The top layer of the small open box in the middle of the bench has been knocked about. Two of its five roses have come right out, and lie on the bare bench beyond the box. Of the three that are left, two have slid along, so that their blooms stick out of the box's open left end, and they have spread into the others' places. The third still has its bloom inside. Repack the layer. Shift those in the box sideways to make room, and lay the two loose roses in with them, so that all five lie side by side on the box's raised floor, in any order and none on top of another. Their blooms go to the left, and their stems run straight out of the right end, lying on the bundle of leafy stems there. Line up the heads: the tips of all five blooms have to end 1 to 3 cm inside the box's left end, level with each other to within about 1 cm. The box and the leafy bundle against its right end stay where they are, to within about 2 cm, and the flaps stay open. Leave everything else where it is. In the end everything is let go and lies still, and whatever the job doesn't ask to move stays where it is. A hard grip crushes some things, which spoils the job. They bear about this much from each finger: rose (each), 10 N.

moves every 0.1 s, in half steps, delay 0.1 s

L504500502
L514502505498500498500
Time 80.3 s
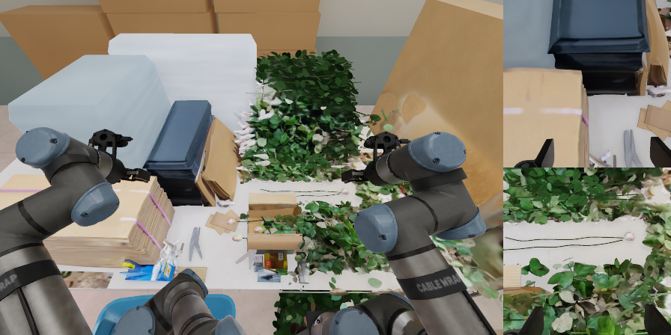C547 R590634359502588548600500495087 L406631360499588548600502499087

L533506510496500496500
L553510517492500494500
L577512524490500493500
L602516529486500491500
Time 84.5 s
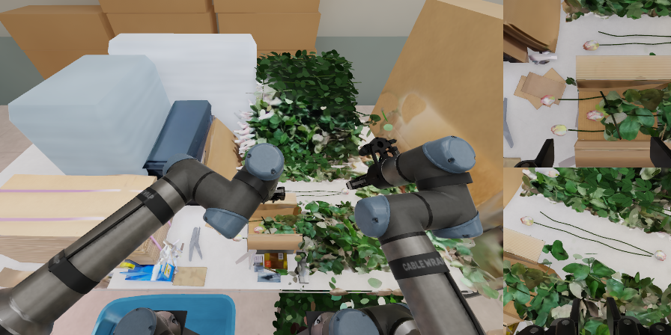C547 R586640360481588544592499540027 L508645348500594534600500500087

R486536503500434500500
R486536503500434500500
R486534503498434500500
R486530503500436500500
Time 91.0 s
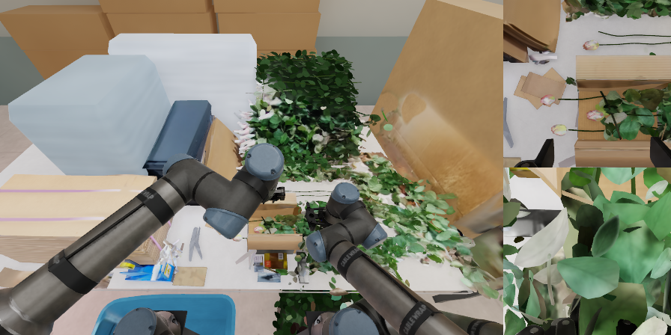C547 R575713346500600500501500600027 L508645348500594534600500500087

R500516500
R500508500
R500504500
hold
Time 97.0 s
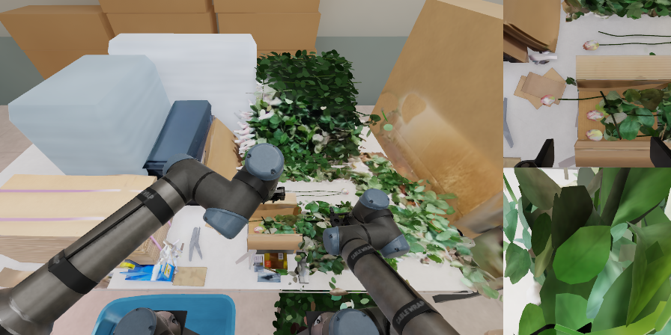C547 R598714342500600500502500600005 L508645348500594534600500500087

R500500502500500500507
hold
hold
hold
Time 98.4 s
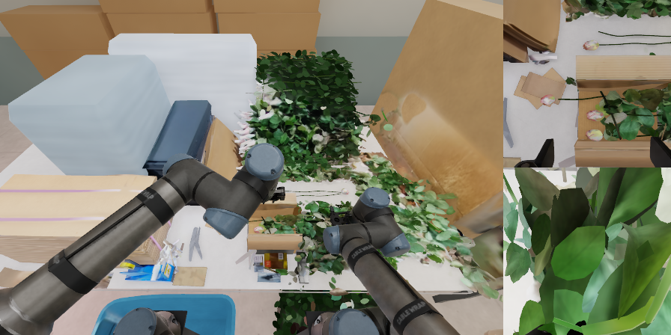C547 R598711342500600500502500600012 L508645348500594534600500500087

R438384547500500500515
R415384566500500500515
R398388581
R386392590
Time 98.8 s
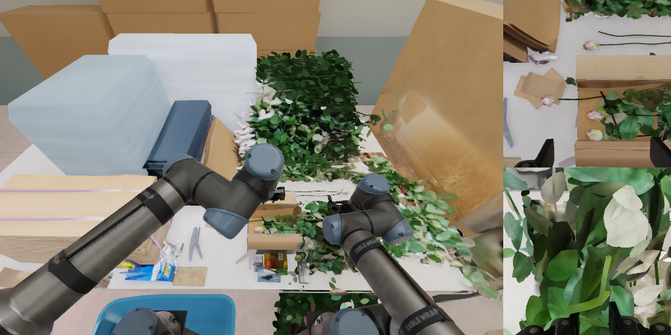C547 R590697348500600500502500600027 L508645348500594534600500500087

R380396592
R407422571
R407422571
R419434560
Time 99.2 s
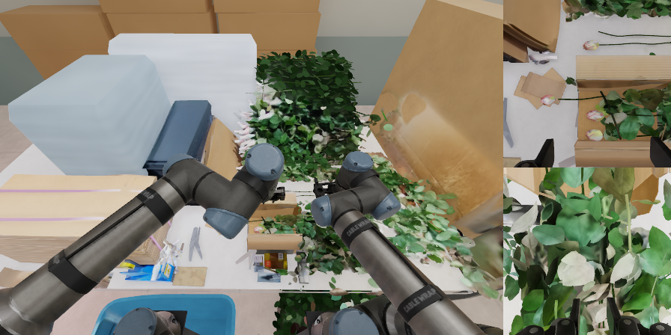C547 R578685359500600500502500600027 L508645348500594534600500500087

R423438558
R442454543
R461470528
R479484515
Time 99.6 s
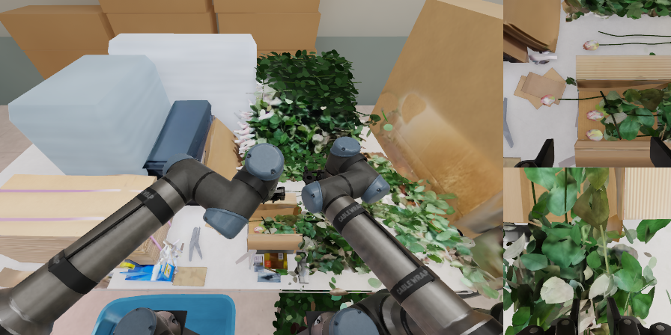C547 R569678365500600500502500600027 L508645348500594534600500500087

R490492506
R494498502
hold
hold
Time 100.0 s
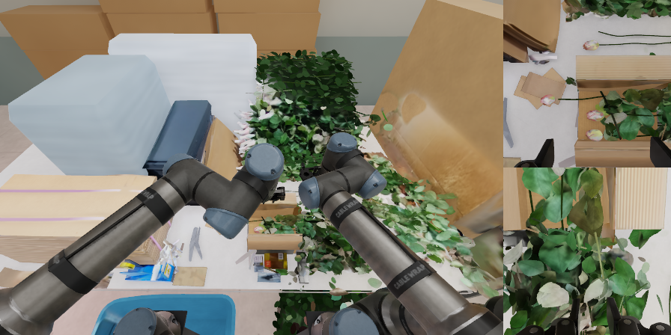C547 R568677366500600500502500600027 L508645348500594534600500500087

hold
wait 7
R502518502
R498558506
R498610508
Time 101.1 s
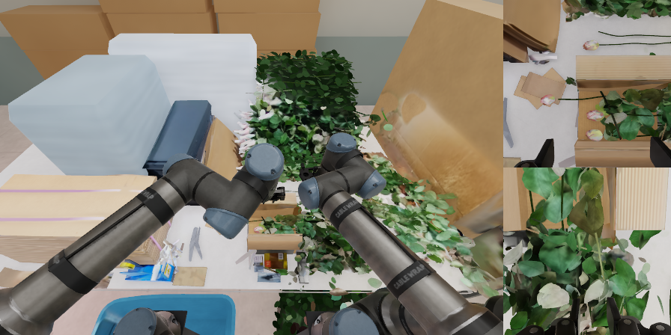C547 R568678366500600500502500600027 L508645348500594534600500500087

R498656506
R500674498
R502654494
R502610492
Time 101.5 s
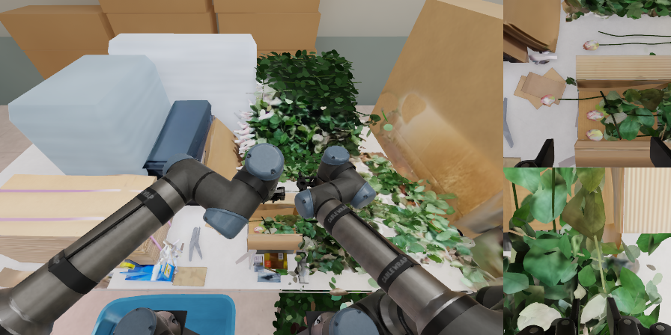C547 R568696367500600500502500600027 L508645348500594534600500500087

R502568494
R502536496
R500518498
R500508500
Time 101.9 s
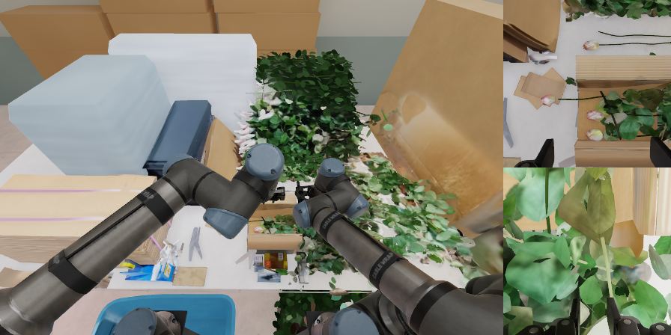C547 R568705366500600500502500600027 L508645348500594534600500500087

hold
R498496500
R498494500
R500492500
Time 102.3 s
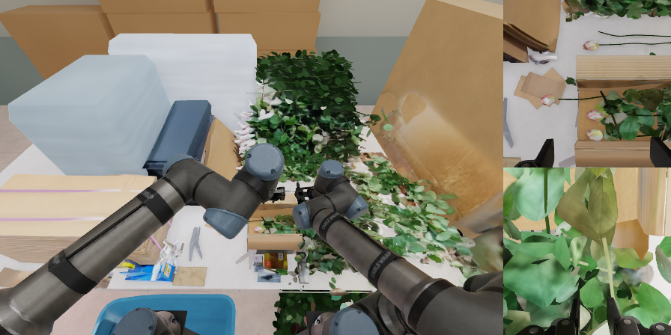C547 R568706366500600500502500600027 L508645348500594534600500500087

R500492500
R498492502
R498494504
R498496504
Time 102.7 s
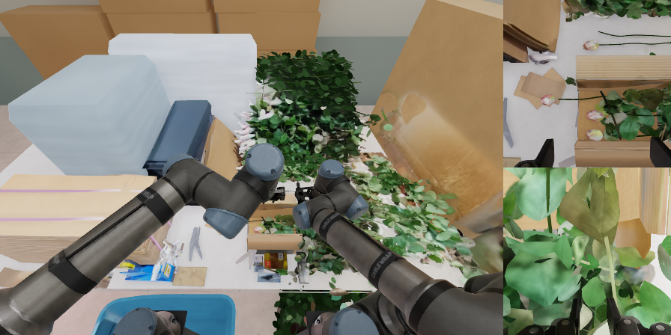C547 R568705365500600500502500600027 L508645348500594534600500500087

hold
hold
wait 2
R500522500
R500562500
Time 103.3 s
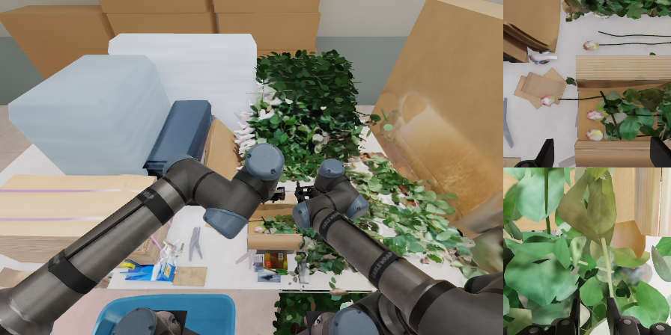C547 R568704366500600500502500600027 L508645348500594534600500500087

R500582498
R502578494
R504558494
R504536494
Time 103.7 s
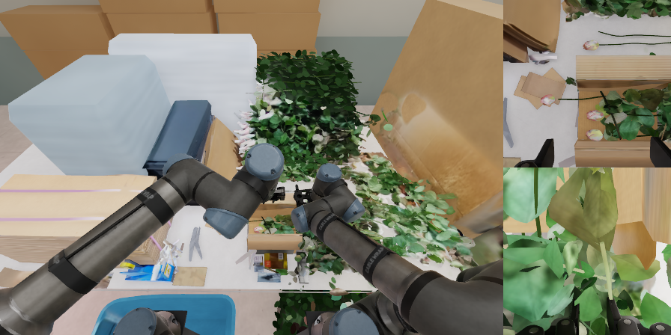C547 R568712367500600501502499600027 L508645348500594534600500500087

R504520494
R504512494
R504508494
R502506494
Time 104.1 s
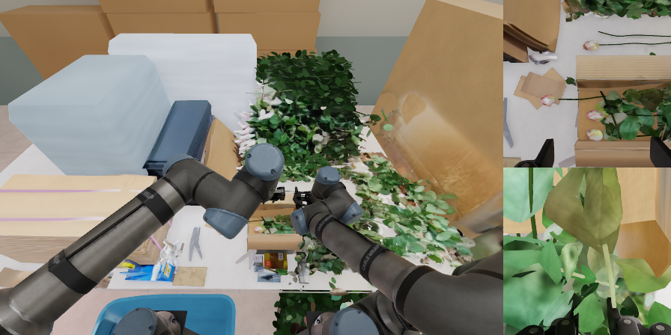C547 R568714366500600501501499600027 L508645348500594534600500500087

R502504496
R502502496
hold
hold
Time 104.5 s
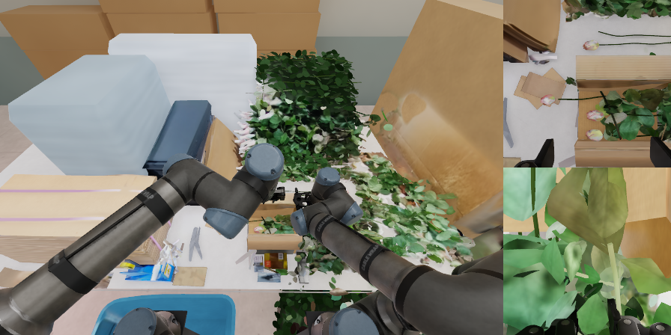C547 R568715366500600500501500600027 L508645348500594534600500500087

hold
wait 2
R498498502500500500478
R498498502500500500478
R498498502500500500478
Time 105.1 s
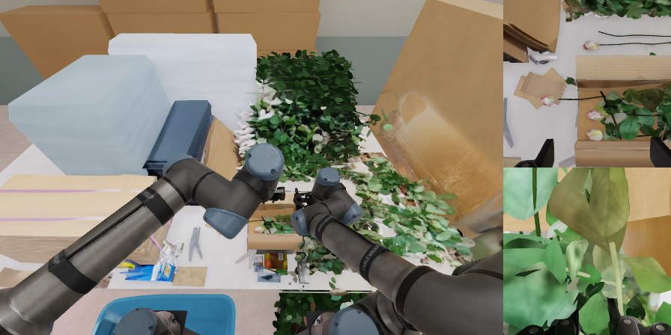C547 R568715365500600500502500600027 L508645348500594534600500500087

hold
R498498502500500500491
hold
hold
